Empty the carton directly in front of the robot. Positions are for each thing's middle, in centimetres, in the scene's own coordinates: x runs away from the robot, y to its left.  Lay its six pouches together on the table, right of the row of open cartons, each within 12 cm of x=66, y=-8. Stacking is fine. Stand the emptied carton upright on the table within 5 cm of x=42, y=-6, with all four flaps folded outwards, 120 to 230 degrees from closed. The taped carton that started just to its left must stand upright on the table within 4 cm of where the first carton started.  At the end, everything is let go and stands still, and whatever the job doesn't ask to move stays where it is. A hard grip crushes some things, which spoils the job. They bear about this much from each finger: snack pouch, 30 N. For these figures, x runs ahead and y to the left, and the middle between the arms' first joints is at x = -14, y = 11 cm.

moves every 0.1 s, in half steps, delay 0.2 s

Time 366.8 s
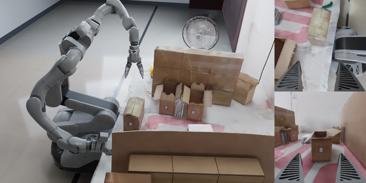C534 R491793531598518511511500401119e353741569 L495765675497596473400497501119e454642760

R501504488502500496500
R501502492
R503498492
R504496496
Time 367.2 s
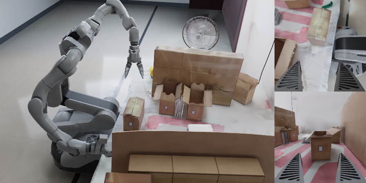C534 R491795530598516512512500401119e355743569 L495765675497596473400497501119e454642760

R504496496
R502496498
R502496498
R502496498
hold
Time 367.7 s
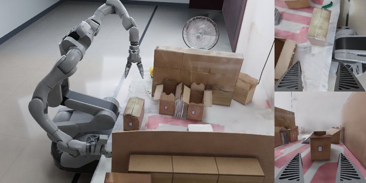C534 R491795530598516512512500401119e356744569 L495765675497596473400497501119e454642760

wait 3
R528508501499500494500
R557518502500498486500
R551512503501498488500
R556508500501500488500
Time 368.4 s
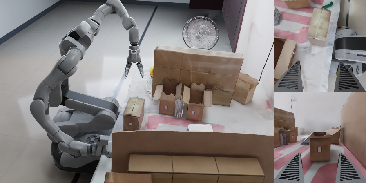C534 R494796530598513512512501401119e360746570 L495765675497596473400497501119e454642760

R563516507500498486500
R551510505499498490500
R555500502499500494500
R565504509
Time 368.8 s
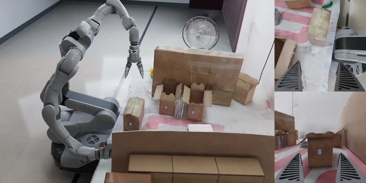C534 R505799530599504512512501401119e375755571 L495765675497596473400497501119e454642760

R551504507
R541504504
R541508506
R539506506
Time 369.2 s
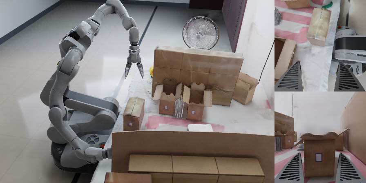C534 R516799531599502512512500401119e384758571 L495765675497596473400497501119e454642760

R533504505
R521506504
R510508503
R502510502500500502460
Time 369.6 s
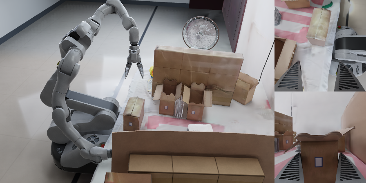C534 R522799532599501512512500401119e389759571 L495765675497596473400497501119e454642760

R500508502500500502460
R498508502500498502460
R498510502498498502460
R498510502498500502460
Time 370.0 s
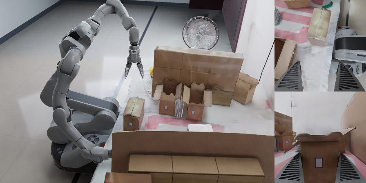C534 R523799532599501512512500401118e389759571 L495765675497596473400497501119e454642760

R498500502
R498492502
R501492532500486502490
R504496560500474500490
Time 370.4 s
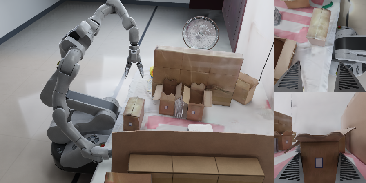C534 R524798532599502512512500401117e389759571 L495765675497596473400497501119e454642760

R506498552500478500490
R509492549500478500490
R509492563500474500490
R510494553500478500490
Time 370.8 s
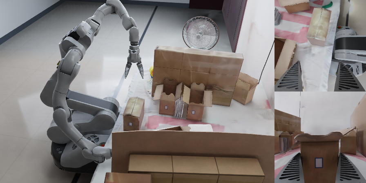C534 R524797542596502527527500404117e391759569 L495765675497596473400497501119e454642760

R510496553500480500490
R511498563500480500490
R507498550500484500490
R508502551500486500490
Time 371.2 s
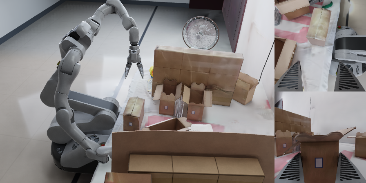C534 R526796554591502542542500409117e395759567 L495765675497596473400497501119e454642760

R509504563500484500490
R507502550500486500490
R507502550500488502490
R507506564500486502490
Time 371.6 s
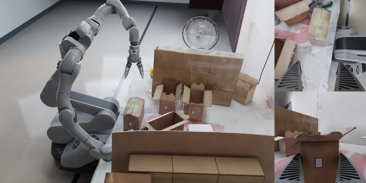C534 R528796565586501551551500414117e398759567 L495765675497596473400497501119e454642760

R505502550500488500490
R504508522
R501520506
R500516502
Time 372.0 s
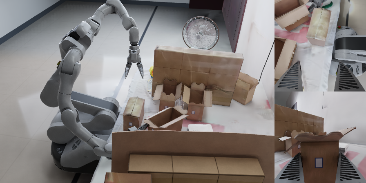C534 R529797574582502558558500418117e401760568 L495765675497596473400497501119e454642760

R500512502
R498508502498500500514
R498508502
R496508502
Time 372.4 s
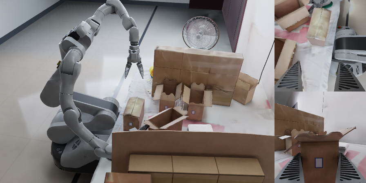C534 R529799574582501558558500418117e404760569 L495765675497596473400497501119e454642760

R496508502
R496508502
R496506502
R496506502
R498482502
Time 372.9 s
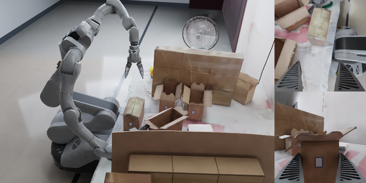C534 R529799575582502558558500418119e403760569 L495765675497596473400497501119e454642760

R500460500
R498456498
R498460496
R498470496
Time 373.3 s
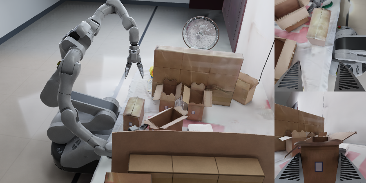C534 R529795575581502558558500419119e400759568 L495765675497596473400497501119e454642760

R498478496
R500488496
R502494496
R501496494
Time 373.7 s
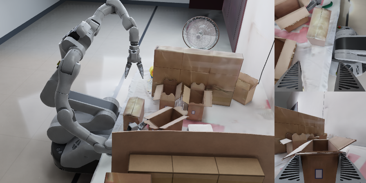C534 R529790575581503558558500419119e395758566 L495765675497596473400497501119e454642760

R501494494
R502494496
R502496496
R502498496
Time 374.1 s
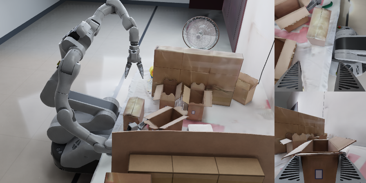C534 R529789575581502558558500419119e395758566 L495765675497596473400497501119e454642760

R502498496
hold
hold
hold
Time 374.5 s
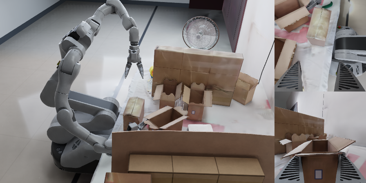C534 R529789575582502558558500418119e395758566 L495765675497596473400497501119e454642760

R491512493
R481526488
R463518474
R448504461498502502500
R453506471
R449508475497502506500
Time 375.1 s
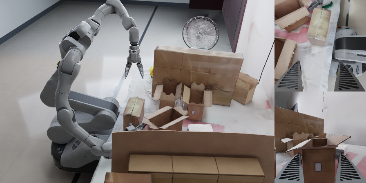C534 R524792570582502557558500418119e394758565 L495765675497596473400497501119e454642760

R442504468497504506500
R453506475497502506500
R451488471495508511500
R443464458494514515500
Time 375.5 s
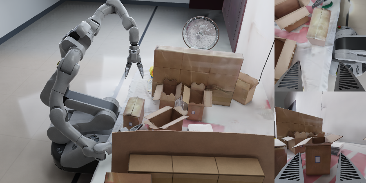C534 R514792564583506556556500417119e383754562 L495765675497596473400497501119e454642760

R434454465492514521500
R436446471491516525500
R439442476491518525500
R437446479491518527500
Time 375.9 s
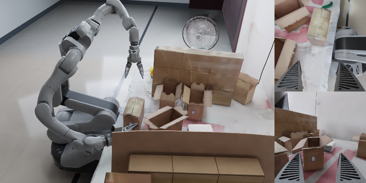C534 R506780553588516545545499411119e365743557 L495765675497596473400497501119e454642760

R457478495496508519500
R475512513501500510500
R492510505
R496504504
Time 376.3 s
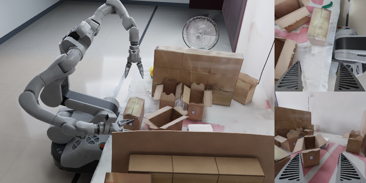C534 R498769549589529535537500407119e349727554 L495765675497596473400497501119e454642760

R498504502
R498504502
R498504502
hold
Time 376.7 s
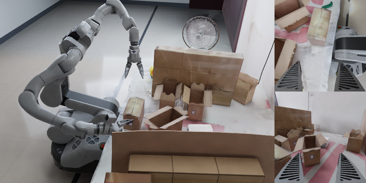C534 R497770549589529535537500407119e349727554 L495765675497596473400497501119e454642760

hold
hold
hold
hold
